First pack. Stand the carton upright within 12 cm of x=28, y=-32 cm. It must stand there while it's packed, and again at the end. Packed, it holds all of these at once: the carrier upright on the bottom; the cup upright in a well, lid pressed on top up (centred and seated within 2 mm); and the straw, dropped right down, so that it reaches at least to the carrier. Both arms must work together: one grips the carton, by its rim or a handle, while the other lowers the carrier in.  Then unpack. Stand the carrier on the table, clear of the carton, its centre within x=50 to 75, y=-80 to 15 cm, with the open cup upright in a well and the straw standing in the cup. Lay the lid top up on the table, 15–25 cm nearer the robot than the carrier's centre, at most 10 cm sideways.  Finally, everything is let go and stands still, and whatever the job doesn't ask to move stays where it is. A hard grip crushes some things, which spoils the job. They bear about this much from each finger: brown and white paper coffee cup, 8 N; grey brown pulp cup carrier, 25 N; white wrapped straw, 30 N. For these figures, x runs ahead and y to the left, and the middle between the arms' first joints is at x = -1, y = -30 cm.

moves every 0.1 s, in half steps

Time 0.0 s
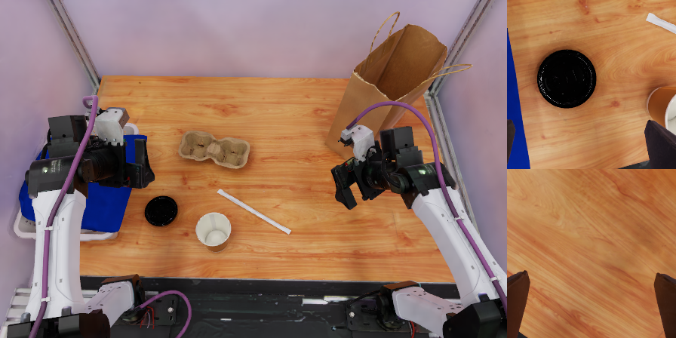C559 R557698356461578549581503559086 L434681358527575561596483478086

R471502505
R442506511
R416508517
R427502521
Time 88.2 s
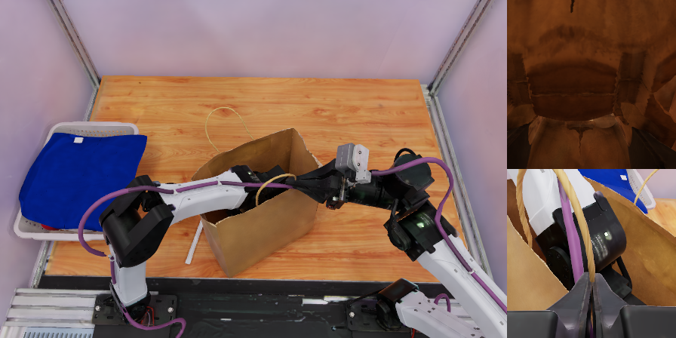C559 R514653336402496519520482596003 L495732337508600499549495413062

L492502493497500504506
L493502495497500504506
L493502495497500504506
L495500496499500503506
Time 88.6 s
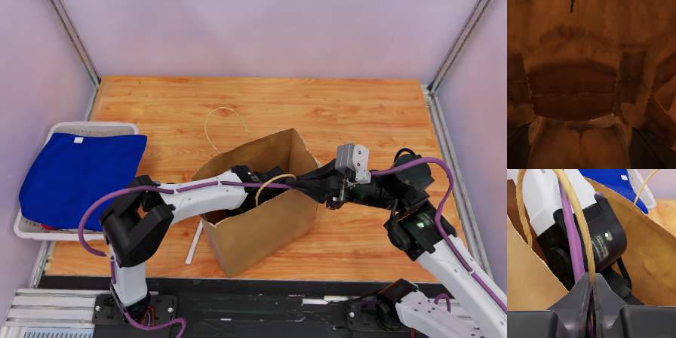C559 R514653336402496519520482596003 L494733336507600498549495413062

L499500498498500501506
L499500498500500500506
L500500500500500500506
L500500500500500500506
R500500500500500500528 L500500500500500500496
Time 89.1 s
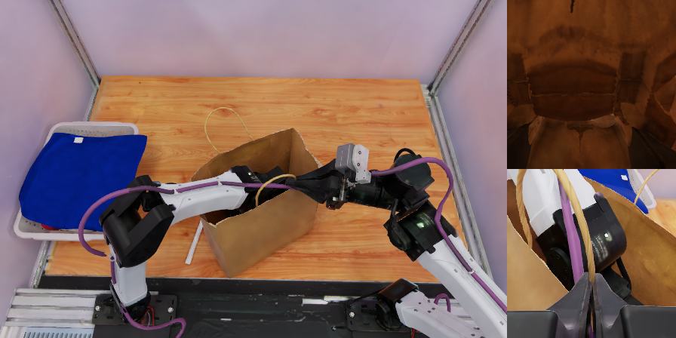C559 R514653336402497519519482596004 L494733336507600498549495413061

R500500500500500500528 L500498500
R500498500502500499523 L500494500
R501476502512500505500 L507490505
R523466496518500508500 L508470507
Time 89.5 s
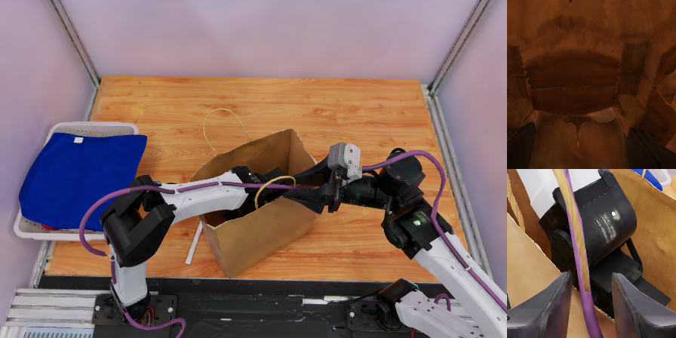C559 R514659336402503519519490598029 L492733335504600496549495413059

R545462491518500508500 L511452508504500495500
R572466486518500508500 L514428513508500489500
R584474475515498507500 L518408520511500483500
R586488465509492504500 L519394522514500476500
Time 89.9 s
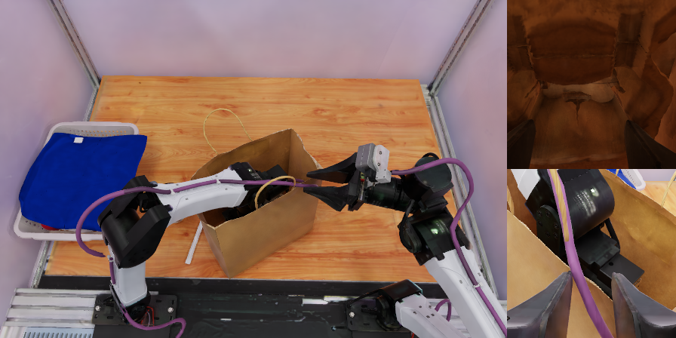C559 R526655337403498525525484595029 L491728334503600496550495413059

R559494466505488502500 L517406523514500476500
R528492469504484500500 L515400524517502473500
R501494472504482500500 L512396526518502470500
R495494482504488500500 L511382528520500466500
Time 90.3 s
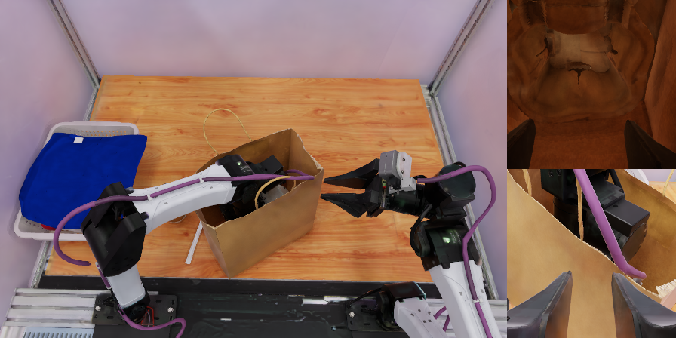C559 R531655333402497521522484596029 L491717335510600500550495413059

R498494492505494502500 L514390529520502466500
R500494496505498502500 L515388528521502463500
R499494498505498502500 L513388525519504464500
R500490500507500501500 L512380523518504463500
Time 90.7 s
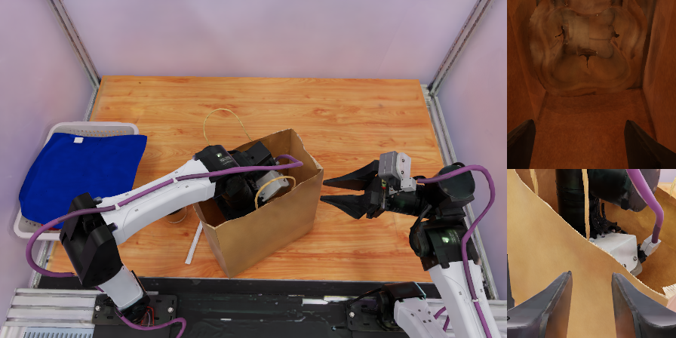C559 R531655332402497520520484597029 L491705337520598507550496413059

R500490500507500501500 L516392521518504465500
R500492500 L515388519518504465500
R500494500 L513386516518504465500
L514376517518504463500
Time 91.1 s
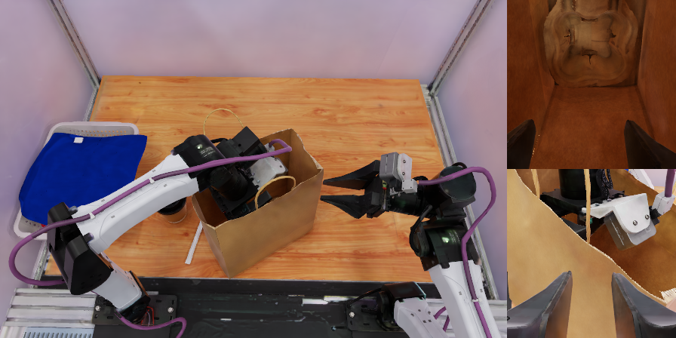C559 R531654332402497519519482596029 L491693339530595513550496413059

L513388516518504465500
L511386512517506468500
L510384510516506471500
L511374512516506471500
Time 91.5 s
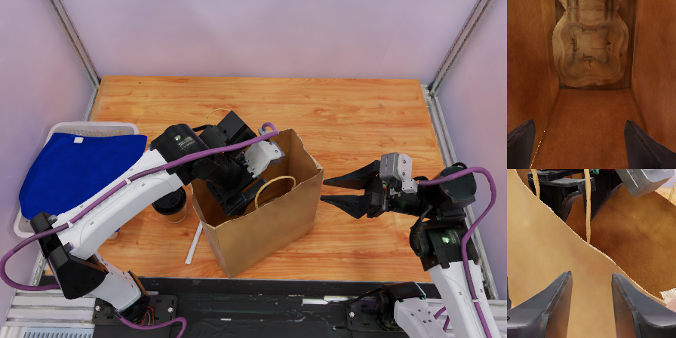C559 R531654332402497519519482596029 L492679340539590518549496413059

L510392510515504473500
L507398508513504477500
L504404507508504482500
L505390509508504482500
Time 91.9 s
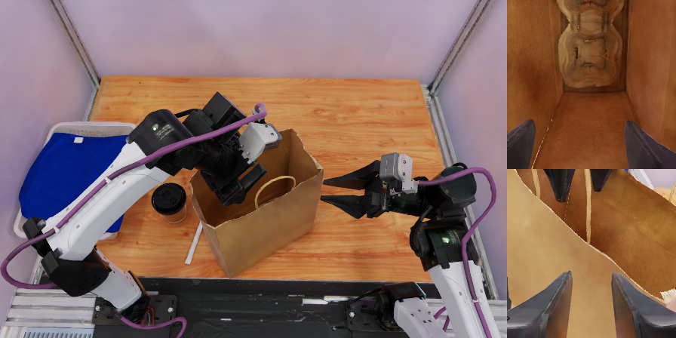C559 R531654332402497519519482596029 L492666341545586522549496413059

L505404509509504484500
L474422507509496484500
L447436508510488485500
L428430514513480482500
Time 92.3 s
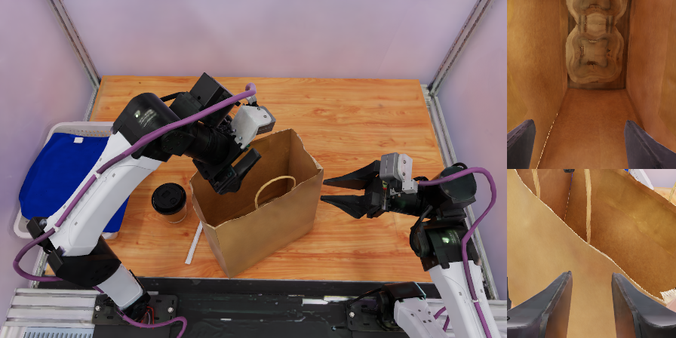C559 R531654332402497519519482596029 L489658343545586525553496415059

L444428510516484480500
L440426512520482478500
L433436516521480480500
L421442527519474481500
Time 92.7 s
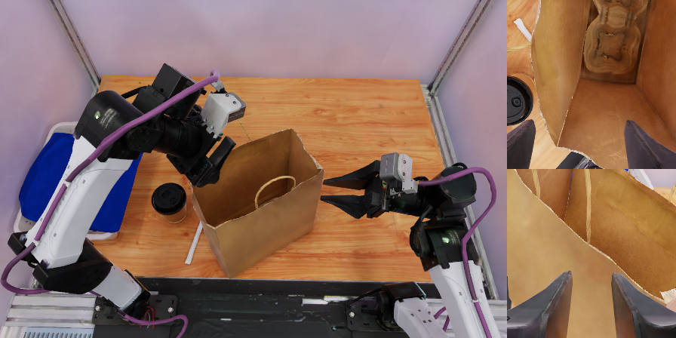C559 R531654332402497519520482596029 L478652345545583534563497423059

L437448523517480481500
L441464525514484488514
L443478533511486492514
L432486546509482495510
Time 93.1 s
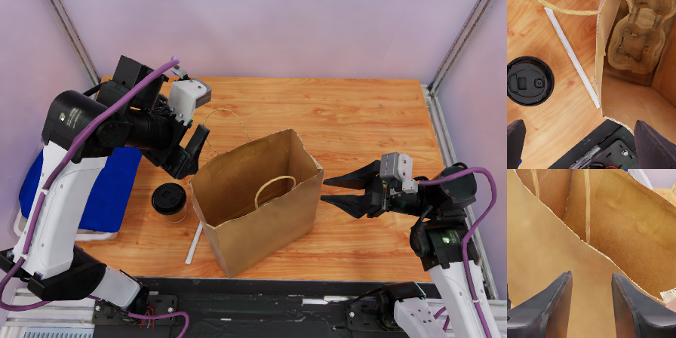C559 R531654332402497519520482596029 L466651349541582541574497433072

L448486538511486494500
L454496537508490498500
L458508544505492502500
L446516555503488505500
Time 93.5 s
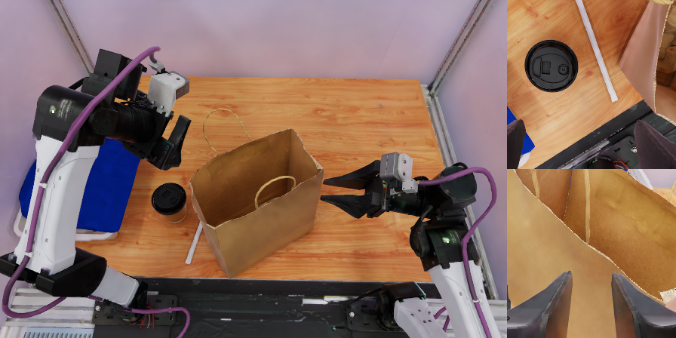C559 R531654332402497520520482596029 L456653354533584543581498442072

L459510550505492504500
L469526547498492505500
L471542543497490506500
L463554545494484510500
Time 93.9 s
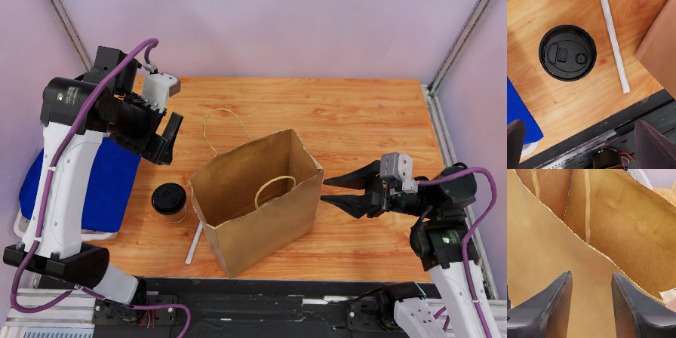C559 R531654332402497520520482596029 L450661358526589536585496448072

L468564545492482511513
L477564545495480512513
L484570541494480510510
L489546538503482505500
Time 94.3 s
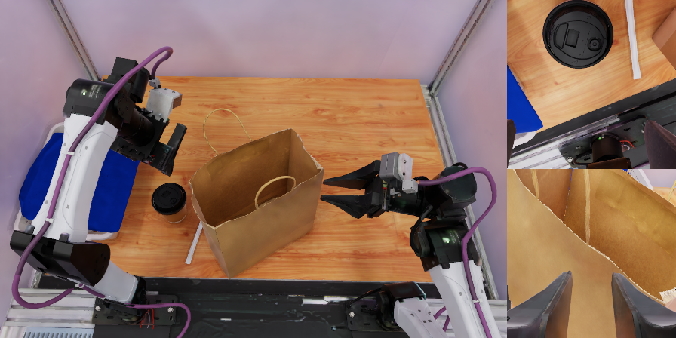C559 R531654332402497520520482596029 L446675359516596525589497455085

L494546535503482505500
L499552532503482505500
L501566527497482506500
L503554526500484504500
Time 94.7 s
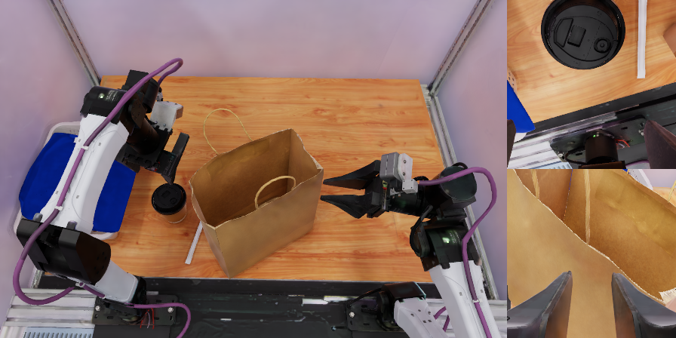C559 R531654332402497520520482596029 L445686358509598517593497463085

L506546528502486504500
L507538530505488502500
L508534527505488502500
L507532526505490502500
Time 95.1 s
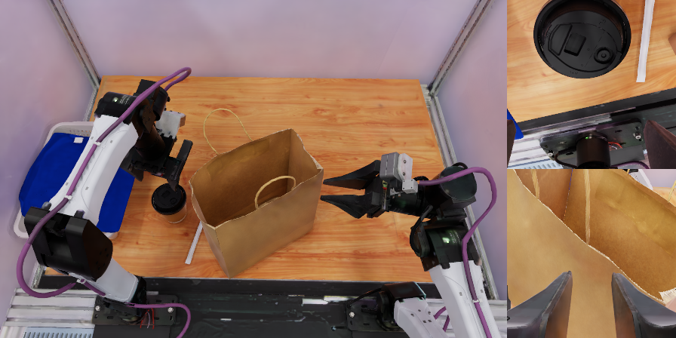C559 R531654332402497520520482596029 L445693358506599511595498469085

L507524526505492502500
L507518526507494501500
L507514526507494501500
L506514524509494500500
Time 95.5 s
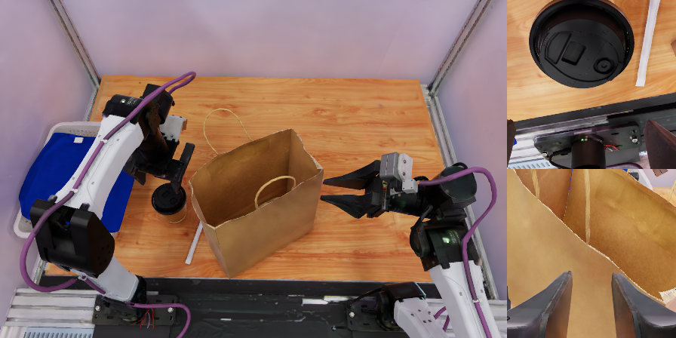C559 R531654332402497520520482596029 L445697358504600508596499472085

L505514522506496499500
L505514522506496499500
L505510522508496498500
L505504522511498499500
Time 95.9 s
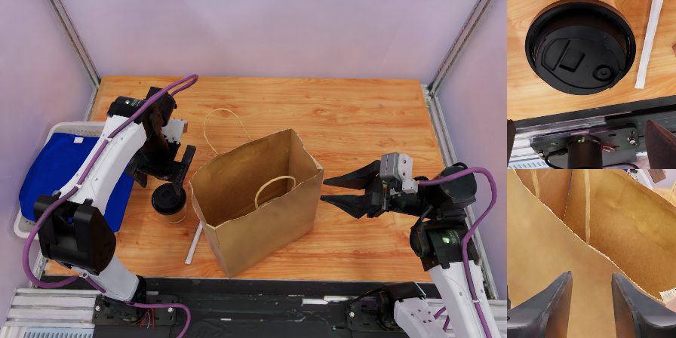C559 R531654332402497520520482596029 L446700358503600505596499473085

L505498522512498498500
L504494523512500498500
L504494523512500498500
L504494523512500498500
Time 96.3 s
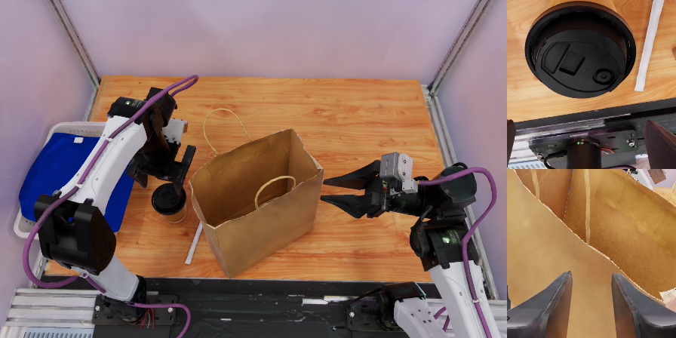C559 R531654332402497520520482596029 L446701359503600506596499474085

L503494519511500499500
L503494514508500498500
L502494508
L500494504
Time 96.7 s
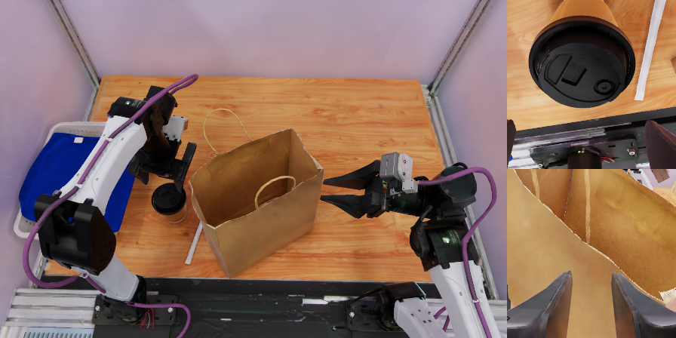C559 R531654332402497519520482596029 L446701361504599509597499474085

L501494502
L500494500
L500494500
L500494500
L500494500
L500494500
L500494500
L500496500
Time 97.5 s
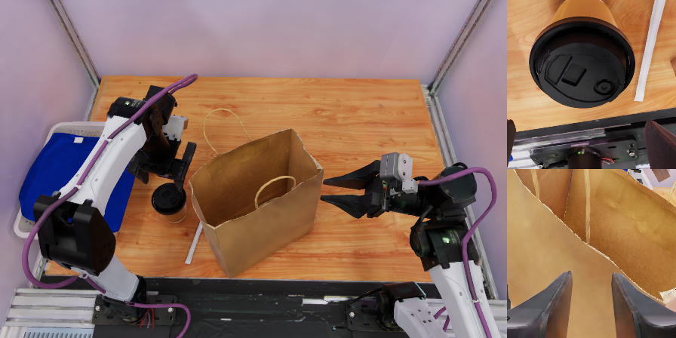C559 R531654332402497519520482596029 L446700361504599510597499474085

hold
hold
hold
hold
hold
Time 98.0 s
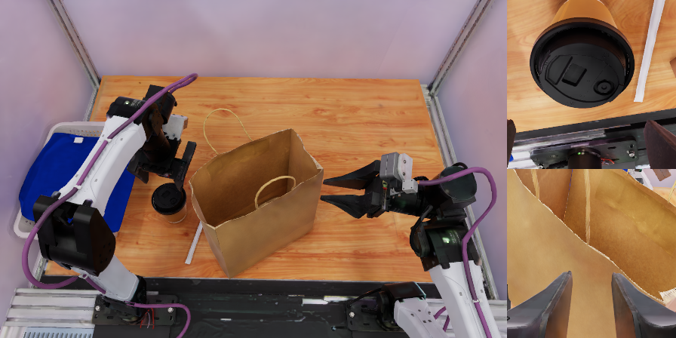C559 R531654332402497519520482596029 L446700361504599511596499474085

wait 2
L499528494
L498554492
L497574490
L500580496
L502572508
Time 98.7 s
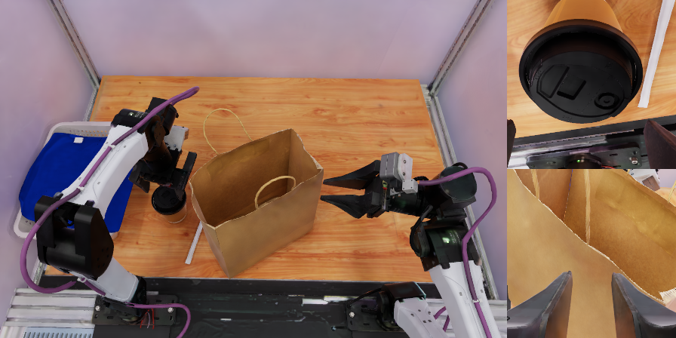C559 R531654332402497519520482596029 L446708358503600508597499474085

L504564511
L504548511
L502534508
L501522506
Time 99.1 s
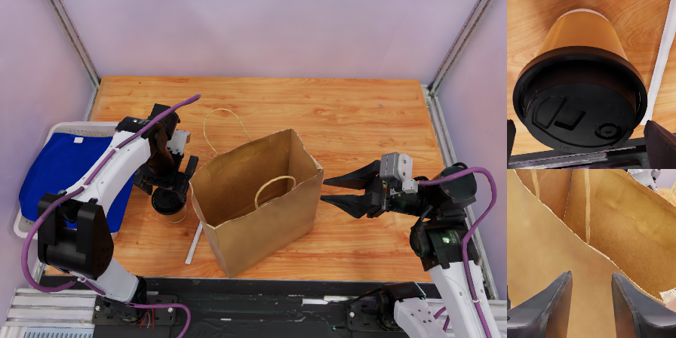C559 R531654332402497519520482596029 L446713360504599511597499474085

L499520503
L499520498
L500520496
L500520496496500502494
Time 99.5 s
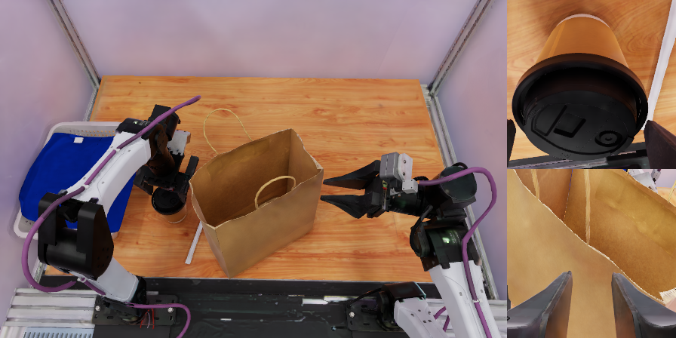C559 R531654332402497519520482596029 L446714360504599511597499474084

L501518497498500501494
L500514500498500501476
L500510500498500501480
L500506500498500501486
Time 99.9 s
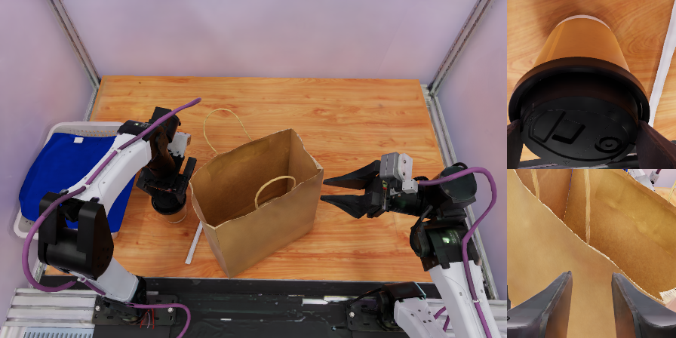C559 R531654332402497519520482596029 L446715360504599511597499474072

L500506500498500501489
L500506500498500501489
L500506500498500501489
L500494500
L500480500
L498434501502500499490
L496388502504502498490
L492348507517504493490
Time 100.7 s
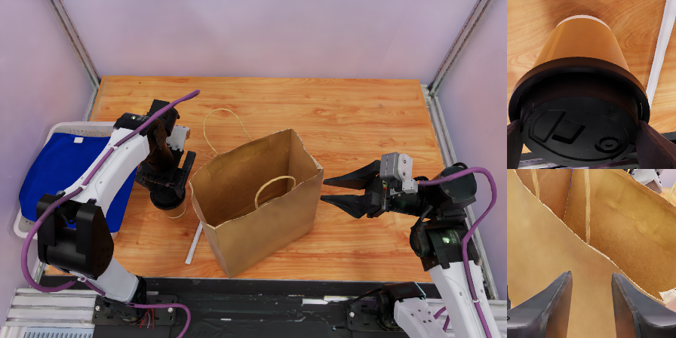C559 R531654332402497519520482596029 L447707362505599514596499474072

L484336500524508489490
L474336487529510486490
L471332484534512484490
L482330480537516480490
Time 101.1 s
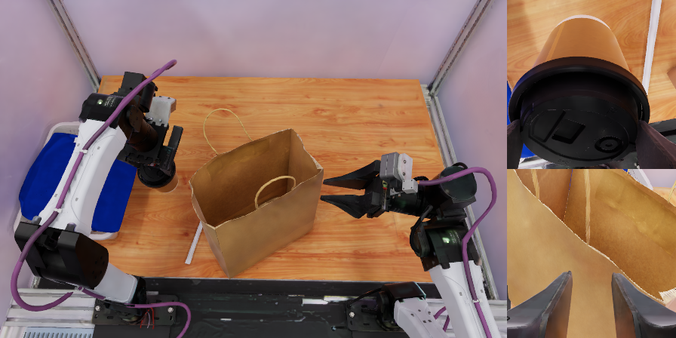C559 R531654332402497519520482596029 L443684365510594531596499471072

L493334474540520478490
L506342465539524476490
L514348456541526475490
L523352451543528474490
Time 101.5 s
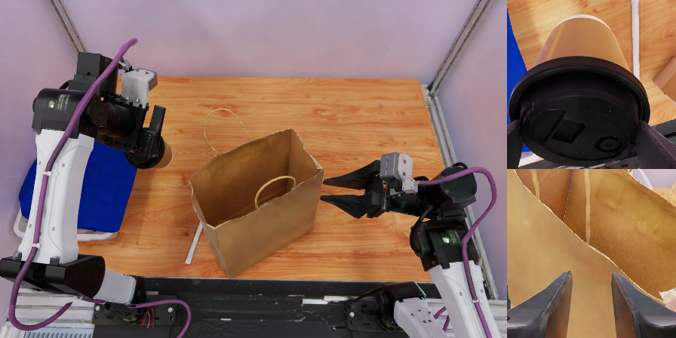C559 R531654332402497519520482596029 L443660363522584550593498464072

L529358445545528473490
L535362442546528475490
L540366439546528475490
L543366438547530474490
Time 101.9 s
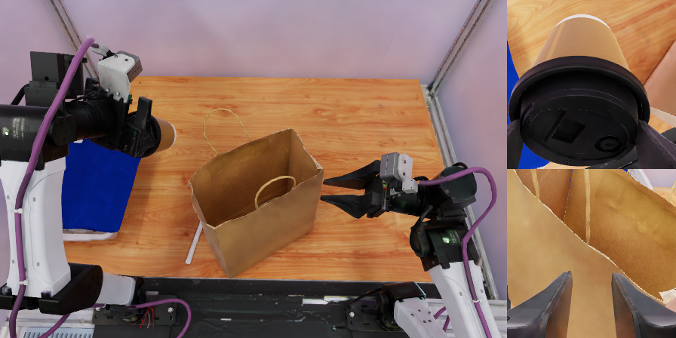C559 R531654332402497519520482596029 L447641357536568564589497454072

L548370437547530474490
L556372435546534475490
L564374433546536475490
L577396437537538480490
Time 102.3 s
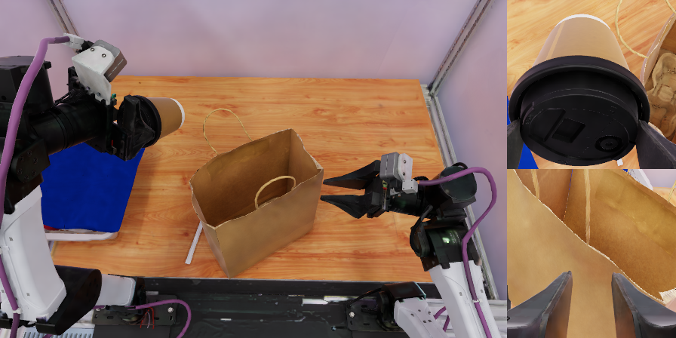C559 R531654332402497519520482596029 L453622350550548572582501442072

L587422443527540483490
L587438455520536487490
L578464476512526493490
L576486493506520499490
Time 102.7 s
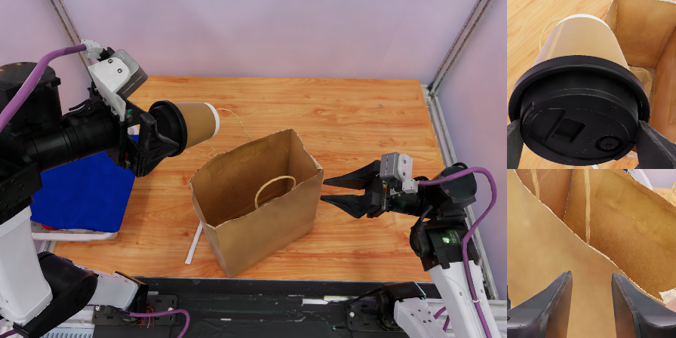C559 R531654332402497519520482596029 L468616340568540561565503424072

L577508503497518504490
L554506511497508504490
L552516515496506505490
L552524512492508507490
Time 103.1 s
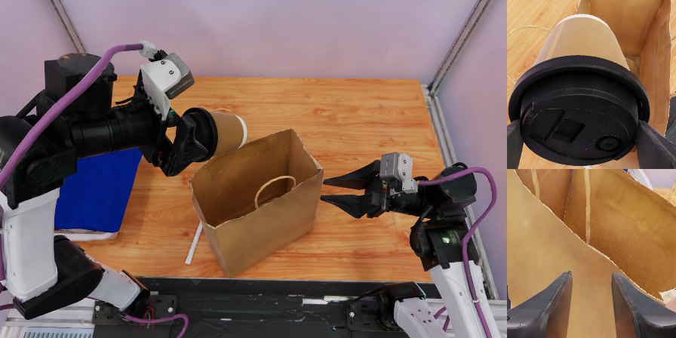C559 R531654332402497519520482596029 L478622341570550551558502418072

L558532502490512508490
L545516503495510503490
L545530507489508506490
L548538508489510508490
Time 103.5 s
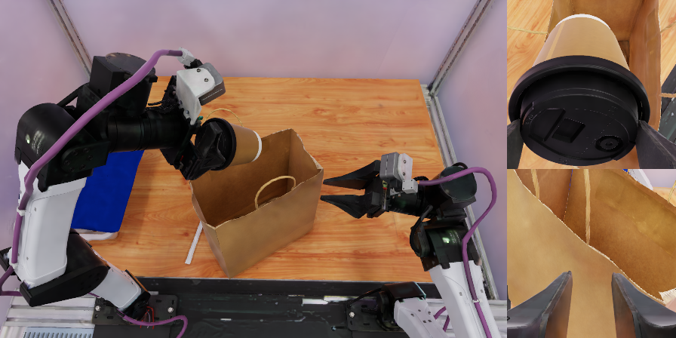C559 R531654332402497519520482596029 L485629341569558543552500415072

L555548504485512510490
L550564504484512516490
L540572503485508518490
L528564501488506516490
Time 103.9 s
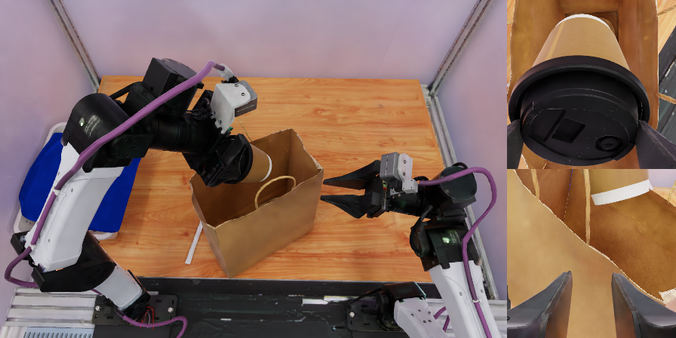C559 R531654332402497519520482596029 L491642341563571531548496412072

L519562501491504516490
L511560503493502515490
L509558504494500515490
L506562503493500517490
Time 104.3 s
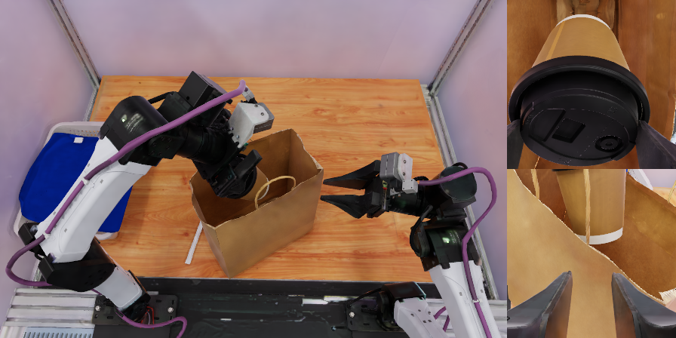C559 R531654332402497519520482596029 L492656341553581524547494412072

L505560502495500516490
L505556502496500514490
L505564502493500517490
L505566502493500517490
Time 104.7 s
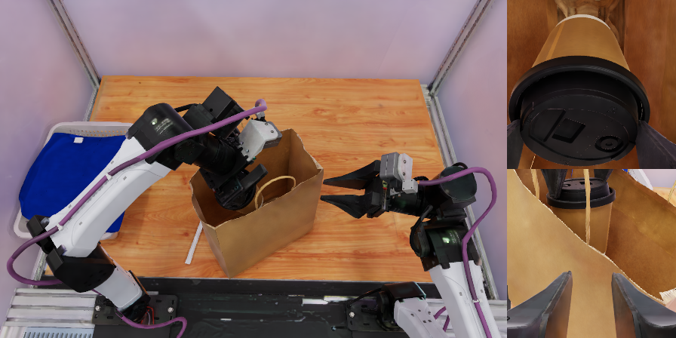C559 R531654332402497519520482596029 L492668340543588518548495412072

L508560502493500515490
L508572502492500518490
L510578501491500521490
L509572500490500519490
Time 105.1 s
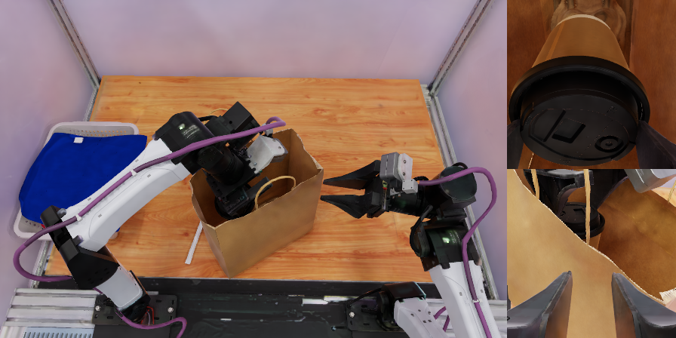C559 R531654332402497519520482596029 L491680339532594512547495412072

L511574499487498526490
L510574497484498529490
L510566492484498529490
L504556486485498527490
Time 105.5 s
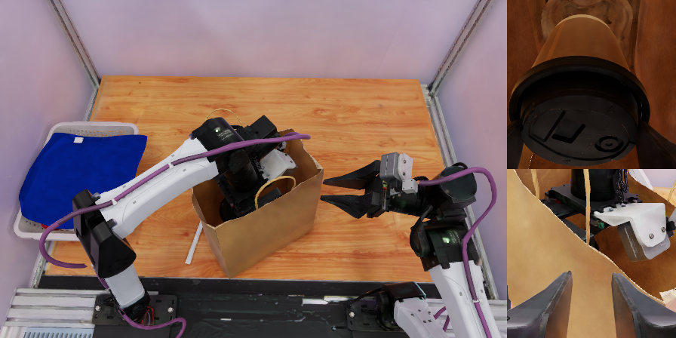C559 R531654332402497519520482596029 L494692339518598504548495412072

L496556489492498518490
L492560489494496510490
L491548491498496505490
L501538497
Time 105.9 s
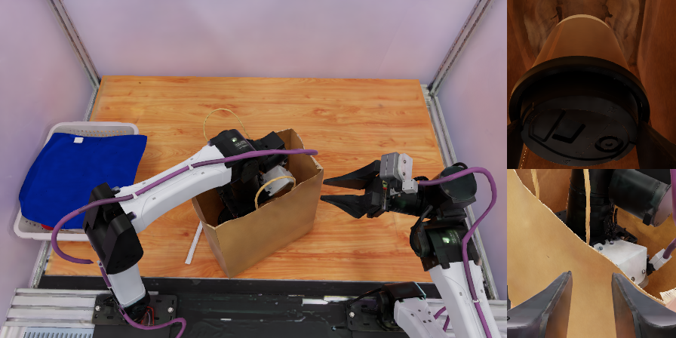C559 R531654332402497519520482596029 L492703337509600498548494413072

L509526504505498493490
L508516502505498493490
L505512502505498493490
L506508503505498493490
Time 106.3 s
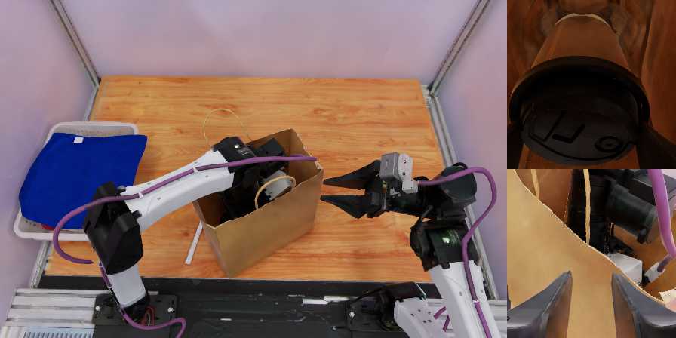C559 R531654332402497519520482596029 L492708337509600499549494413072

L504510500503498494490
L503502501503500494490
L503500501503500494490
L503498501504498495490
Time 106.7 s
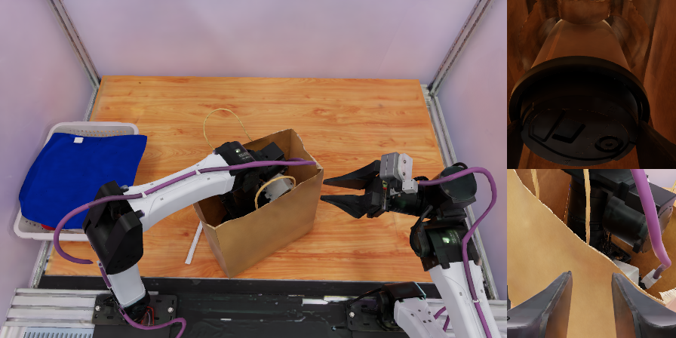C559 R531654332402497519520482596029 L492712337510600499549494413072

L500500500504498495490
L500502500504498495490
L502502499504500495490
L502502499
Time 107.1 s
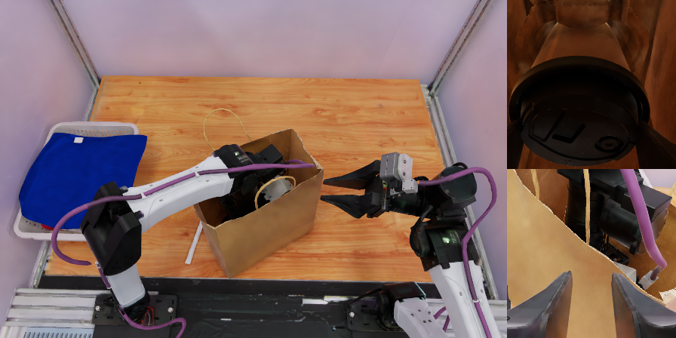C559 R531654332402497519520482596029 L492713337511599500549494413072

hold
hold
hold
hold
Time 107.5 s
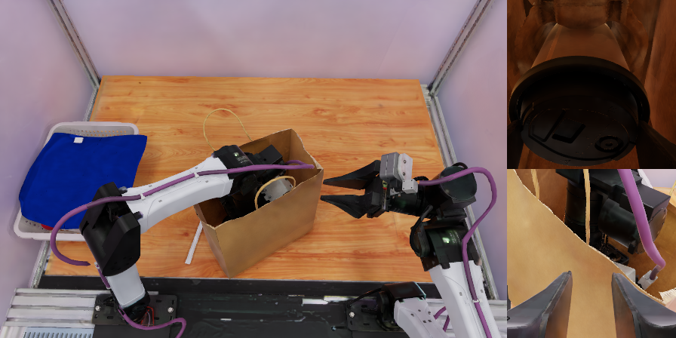C559 R531654332402497519520482596029 L492713337512599500548494413072

L501500502502498499514
L501500502502498499508
L501500502502498499506
hold
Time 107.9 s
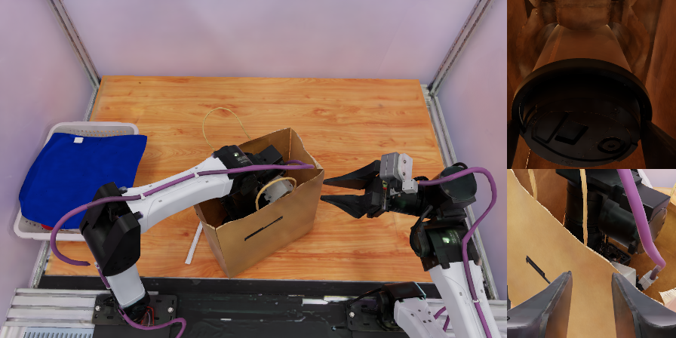C559 R531654332402497519520482596029 L493713337512599501549495413080

hold
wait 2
L499478498
L499456498498502501500
L499408503504502491500
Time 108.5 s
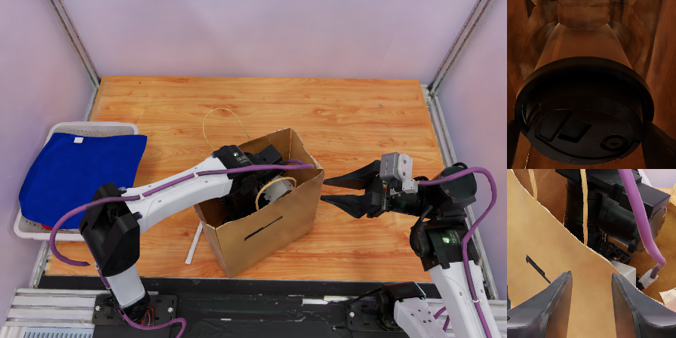C559 R531654332402497519520482596029 L493712338512599501549495413079

L498362505510502481500
L492334507516502471500
L485320501519502464500
L479318500518502463500
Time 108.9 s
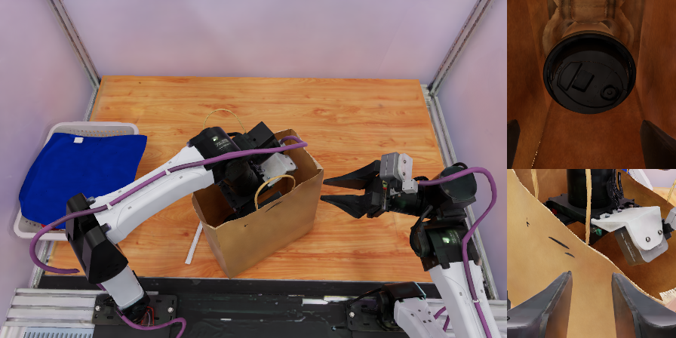C559 R531654332402497519520482596029 L495690340527596512549497413079

L479324500517504464500
L482332496513506466500
L482338492514506467500
L457350487513500466500
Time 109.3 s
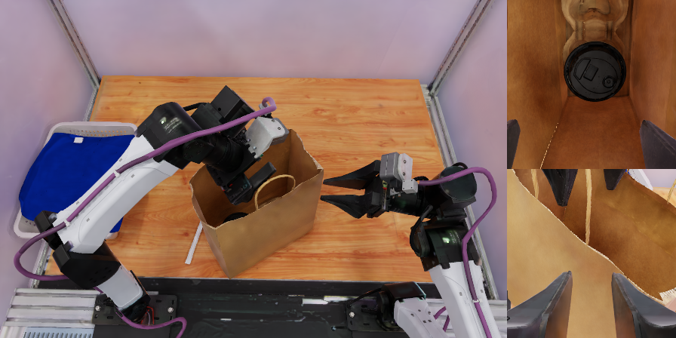C559 R531654332402497519520482596029 L495663343546586524549498413079

L431368486510492467500
L409408488504484475486
L400428488505482479486
L404444487503482480490
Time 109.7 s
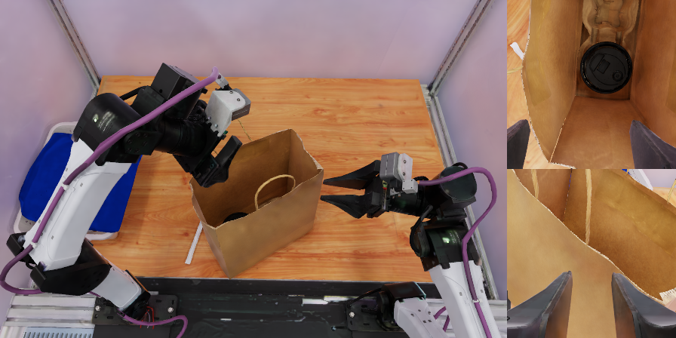C559 R531654332402497519520482596029 L482649344552578535559496420066

L431460486501490486500
L438482504500488491500
L444498522499488494500
L433506541498482496500
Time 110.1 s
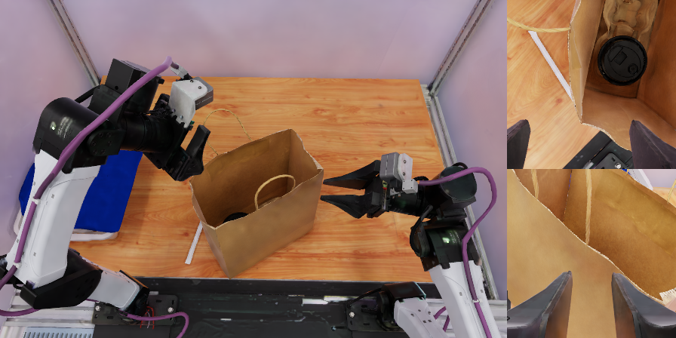C559 R531654332402497519520482596029 L470647347550576541569493428066

L448502531500488496500
L459504534503492496489
L463512541502492499489
L456518556503486501492
